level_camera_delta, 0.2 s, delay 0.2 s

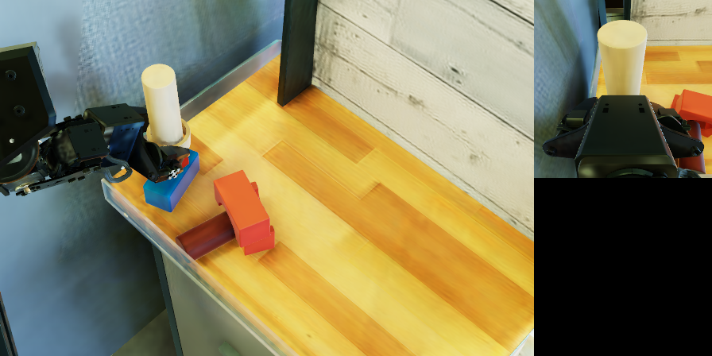R -98 599 482, 59 53 60, 71 1 -71, 52. Camera 670, 0 81 59, 100 0 0

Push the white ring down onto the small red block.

R502499500500500499448
